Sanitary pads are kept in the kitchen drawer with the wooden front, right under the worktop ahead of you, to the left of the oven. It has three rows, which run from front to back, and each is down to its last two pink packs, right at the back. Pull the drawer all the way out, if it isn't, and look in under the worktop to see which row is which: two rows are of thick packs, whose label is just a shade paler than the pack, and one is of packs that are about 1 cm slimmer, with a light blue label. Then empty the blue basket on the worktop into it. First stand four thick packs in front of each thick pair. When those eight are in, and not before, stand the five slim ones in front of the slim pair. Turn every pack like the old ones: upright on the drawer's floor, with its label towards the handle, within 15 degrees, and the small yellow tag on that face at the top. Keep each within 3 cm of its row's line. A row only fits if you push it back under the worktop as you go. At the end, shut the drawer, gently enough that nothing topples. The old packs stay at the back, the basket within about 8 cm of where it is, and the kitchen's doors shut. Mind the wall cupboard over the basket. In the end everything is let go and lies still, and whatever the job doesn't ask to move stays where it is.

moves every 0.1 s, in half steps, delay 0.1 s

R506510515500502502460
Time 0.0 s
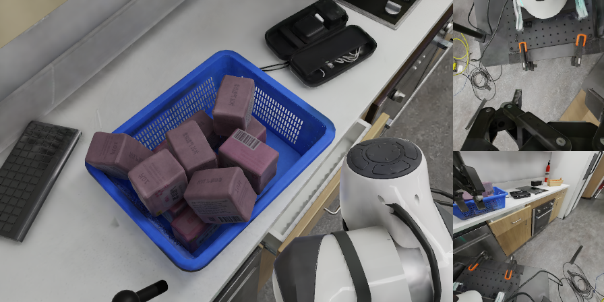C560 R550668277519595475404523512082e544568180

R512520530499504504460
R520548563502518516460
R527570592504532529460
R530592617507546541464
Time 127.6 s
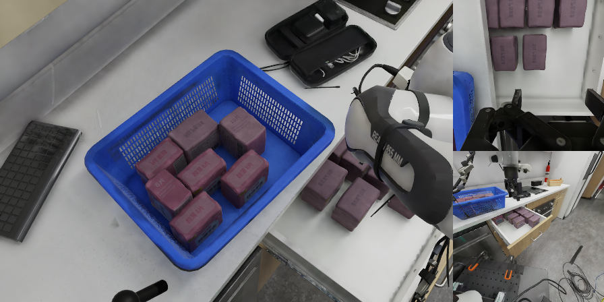C560 R564679340496600499578502437082e552564233

R366456525488488515500
R346472555486488514500
R333488578486492512500
R329502591486494512500
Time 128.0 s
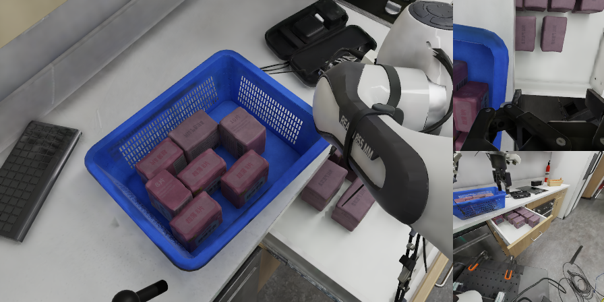C560 R550671341493600496581503442082e549563231

R333514596487496510500
R338522599487498508500
R341526597489502507500
R339528595492504503500
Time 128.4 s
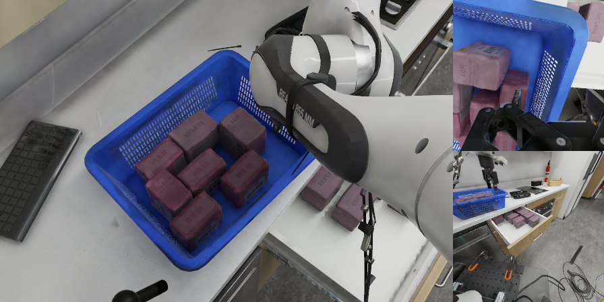C560 R521670354490599492583504444082e548569246

R336532588494510499500
R330534581499514496500
R334538570503520492500
R339542558507524491500
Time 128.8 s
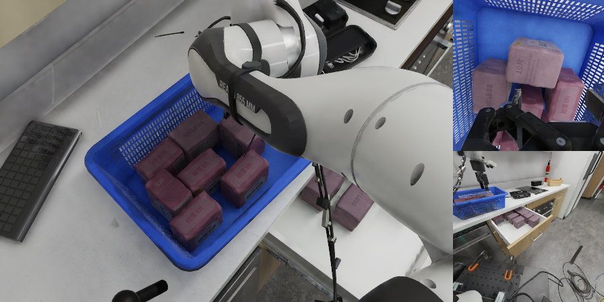C560 R497674365492599493580502440082e544578261

R363544547507524489500
R386544542509524489500
R425544537507518493500
R454544530505514495500
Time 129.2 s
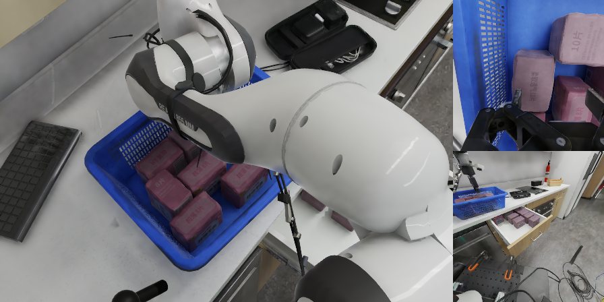C560 R475679369499600498574499432082e535586269

R480532528502508498500
R493522523502506500500
R497512520
R498508516
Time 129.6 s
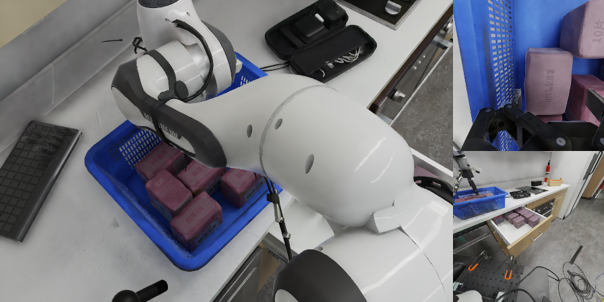C560 R471683371501600499571498429082e531590271

R497506512
R497508510
R497508508
R497508506
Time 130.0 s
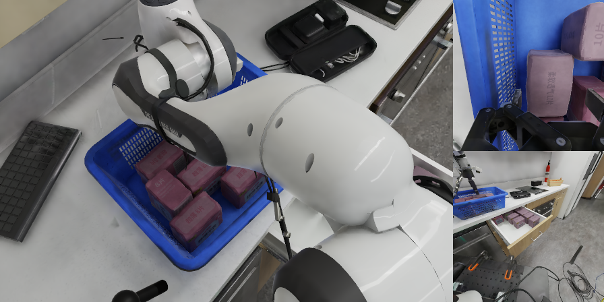C560 R472683372501600500570499429082e531590272

R497506506
R498502504
hold
hold
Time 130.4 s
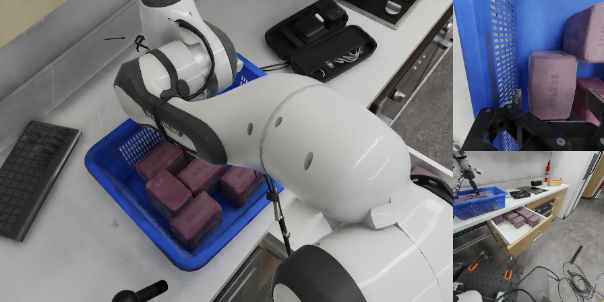C560 R471684373501600500570499429082e531591273

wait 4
R503506494500502500500
R503512492500504502500
R503520490
R503530488
R503536488
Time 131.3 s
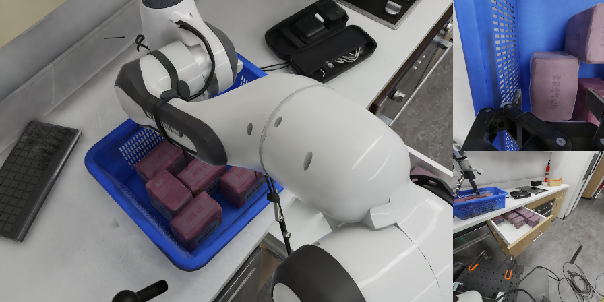C560 R471685373500600500569500428082e531591273

R503540488
R503538490
R503536490
R503528490
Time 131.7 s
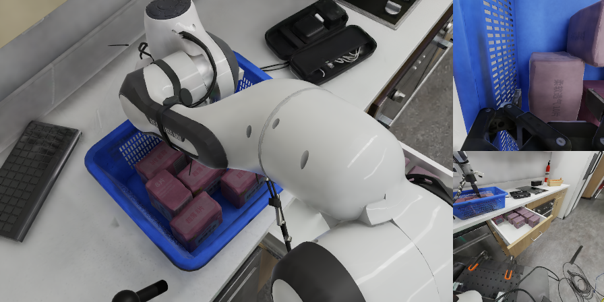C560 R471690373500600500569500428082e531592273

R503520492
R503510492
R503504492
R503502492500502498460
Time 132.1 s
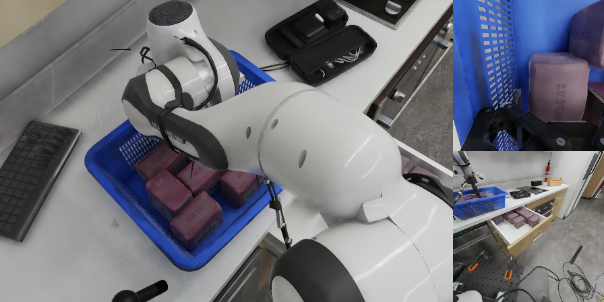C560 R471693373499600500569500428082e531593274

R503500492500502498460
R503500492500500498460
R505500493500500498460
R505480495500500500460
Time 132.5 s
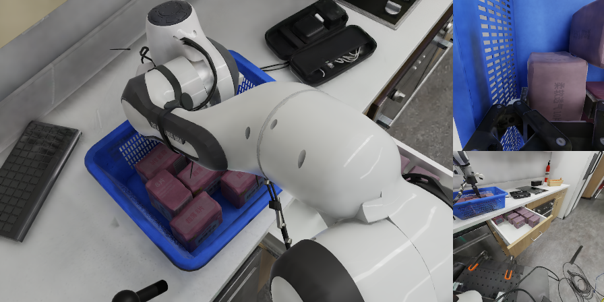C560 R471693373499600500568500427064e531593274

R503460494500502502460
R500436498499504506460
R496414501500508512460
R494392503499514520490
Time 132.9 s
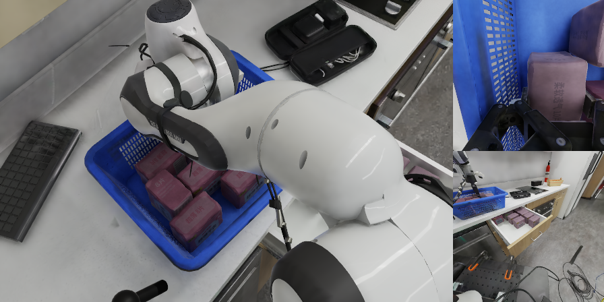C560 R471690374499600501568502426063e531592273

R491378505498518528490
R504368499500530532490
R517362494502542534490
R551372476504558529490
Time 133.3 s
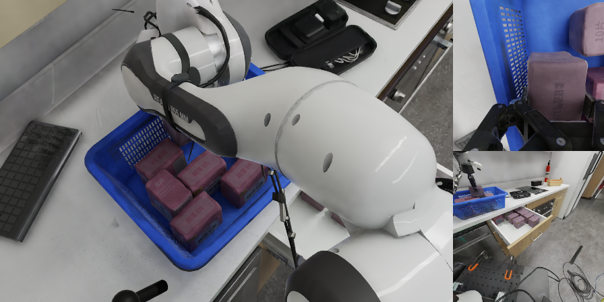C560 R470674376487599504558511419063e535586268

R580386458505568521490
R611412433505578511490
R634430416504586502490
R653450404501590496490
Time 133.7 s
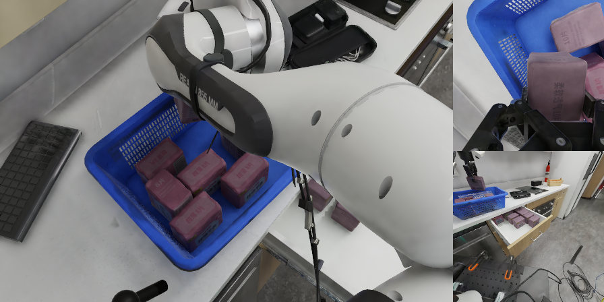C560 R481658375480597514525519405063e540576257

R662462397497592494490
R668472396495594493490
R670480398493594491490
R672488403491594489490
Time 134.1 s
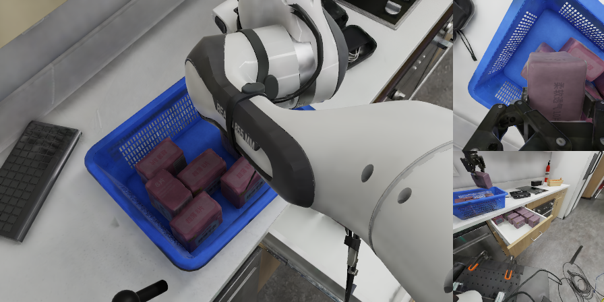C560 R505653364491598518479516404063e544566239

R670494402489594491490
R668500402485596492490
R666504402483596494490
R663512408480600497490
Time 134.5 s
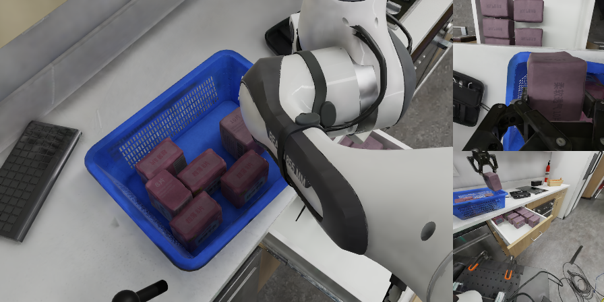C560 R531653352503599514435513425063e546563227

R660518411480602499490
R655534421482606502490
R650546428485610504490
R637568441489612507490
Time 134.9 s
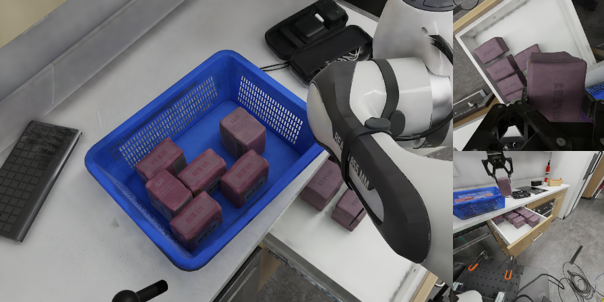C560 R556658341506600503405507469063e548562223

R623586451493614509490
R600614472499612510490
R580638492503608508490
R554652505505588507490
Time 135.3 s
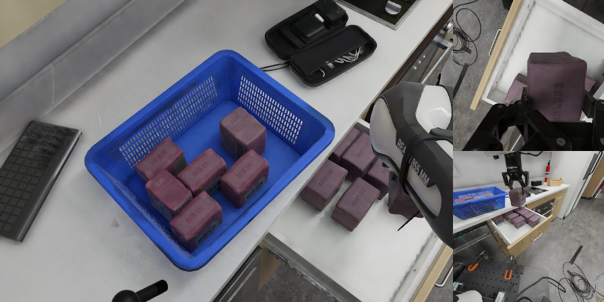C560 R577672333503600498404504527063e551563225

R537658513505572505490
R518640514503546504490
R508622515501528504490
R502588514502514502490
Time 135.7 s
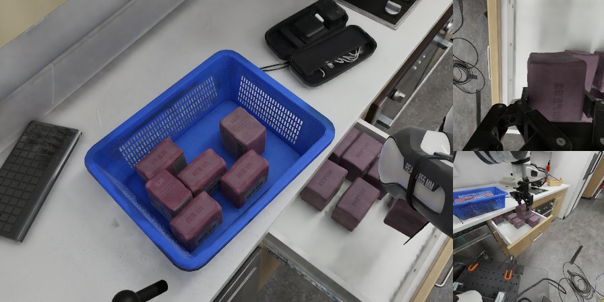C560 R583695332501600499419501559063e556565236

R502564516502506502490
R500534514
R502512512
R500500512
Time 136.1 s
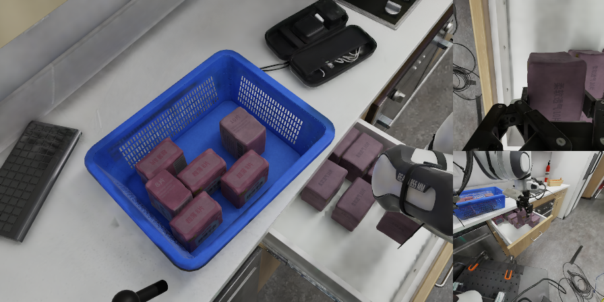C560 R583705333500600500422500563063e559568243

R501496510
R501496510
R501496510
R501496510
R501496510
R499496508
R497500506
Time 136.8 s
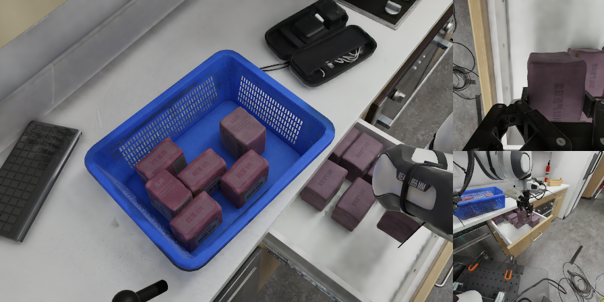C560 R584705334500600501422500563063e559568243

R498502502
hold
hold
hold
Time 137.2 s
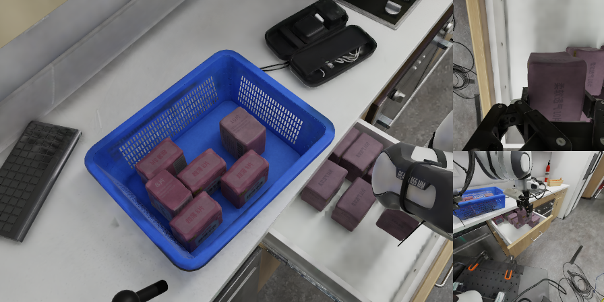C560 R584705334500600501422499563063e559568243

hold
hold
hold
R501498496
hold
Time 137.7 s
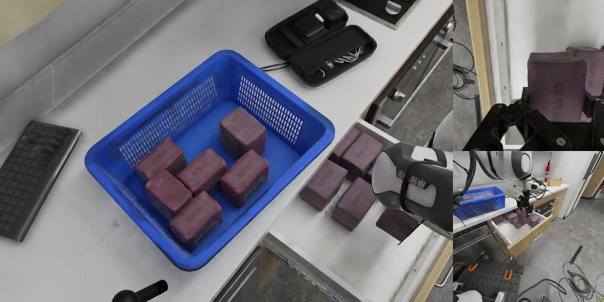C560 R584705334500600501422500563063e559568244

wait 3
R502508498500502500490
R502520498502504500490
R502540498502506500490
R504558499504506501490
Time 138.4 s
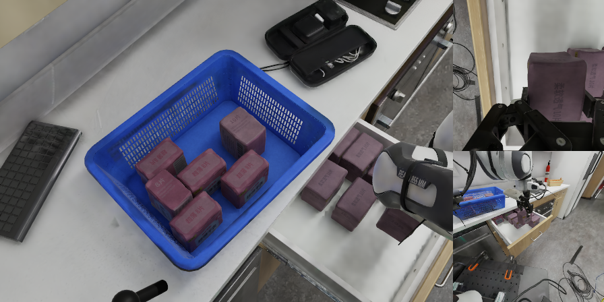C560 R584706334500600500422500563063e560569244

R504574502504506501490
R503586504506506499490
R501592504506506499490
R501592504504506499490
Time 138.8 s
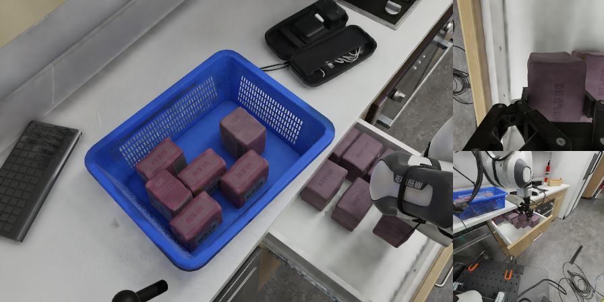C560 R584715333498600499422499563063e562572250

R504586502504506497490
R505580505504506497490
R496566518506504497490
R484556528506504497490
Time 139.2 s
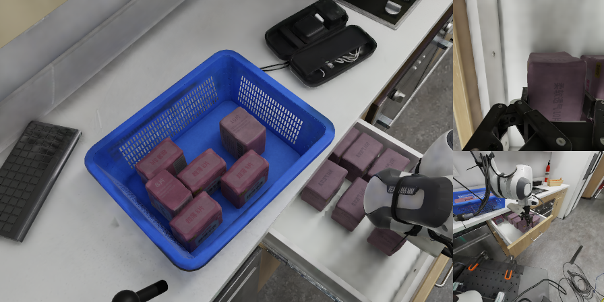C560 R584727332497600499423499564063e565576257

R468536542505504495490
R457522551505504495490
R448512558505504495490
R448506558505504495490
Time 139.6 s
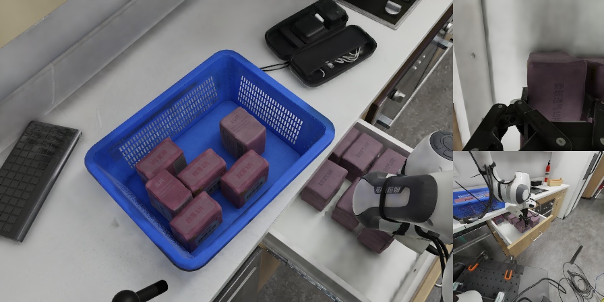C560 R579732336497600499423498563063e565580262

R456506547505504495490
R465508538502506496490
R481508524501506496490
R494508513501506496490
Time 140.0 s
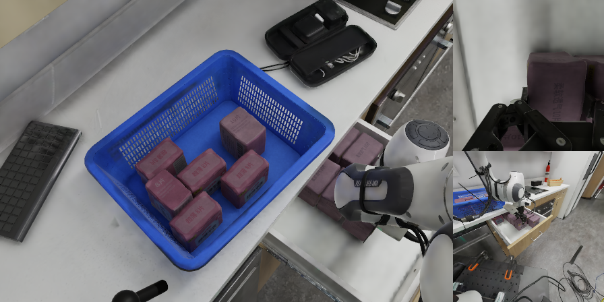C560 R571732343498600501423497563063e562582265

R503508506499506496490
R504506501499504496490
R504506501
R502506500
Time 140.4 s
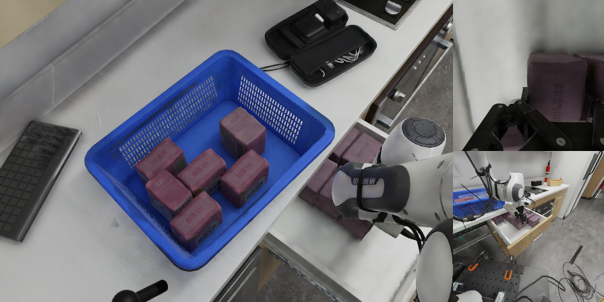C560 R571732345498600501423497564063e562582266

R500504500
hold
hold
hold
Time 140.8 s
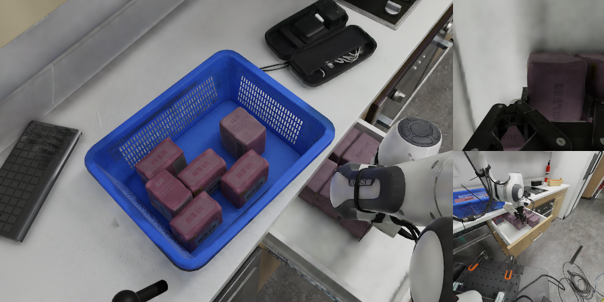C560 R571733345499600501424499565063e560583266

hold
hold
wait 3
R500500498500500500514
R500500498500500500514
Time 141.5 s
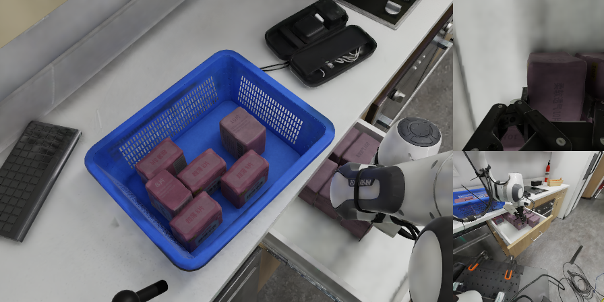C560 R571733345500600501424499565063e560583266

R500498498500500500514
R500498498500500500508
R500480498
R500460498
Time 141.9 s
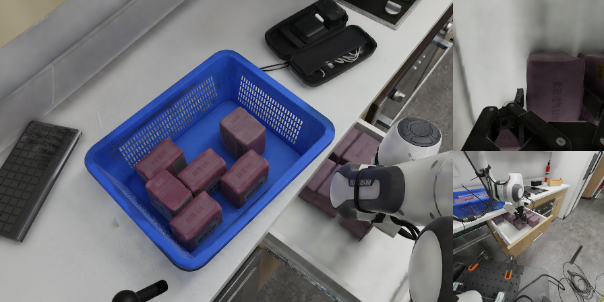C560 R571733345500600501424499565077e560583266

R498424498
R496392498500502500500
R488352497502508502506
R478328495502514502506
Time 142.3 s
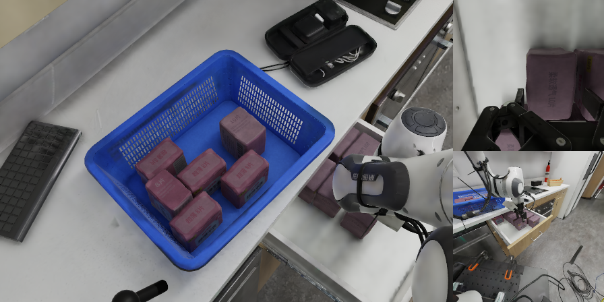C560 R571727346500600501424500565076e560580263

R460314497500522502505
R446312499499528504500
R431318503499538504500
R422326508499544506500
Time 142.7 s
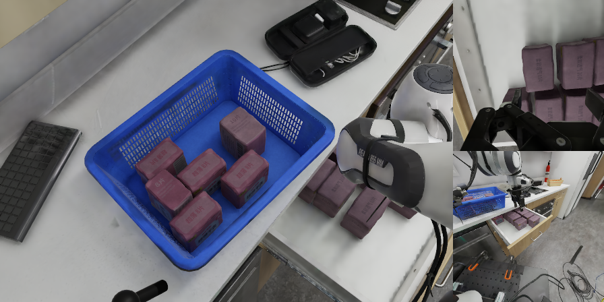C560 R568699348501600500432501573082e555570248

R411338515499552506500
R404348522499558508500
R389366530499568510500
R376382537498576512500
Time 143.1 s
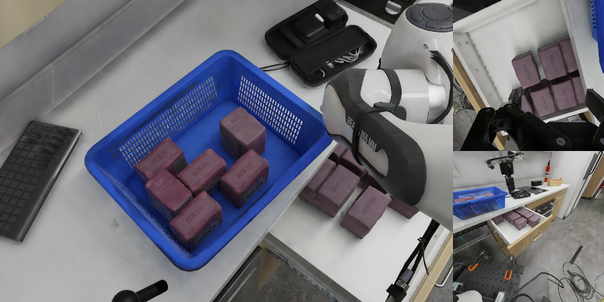C560 R557674350501600500453501588082e551566239

R362414543498584514500
R353438550498588514500
R348474553498592516500
R345502559498594516500
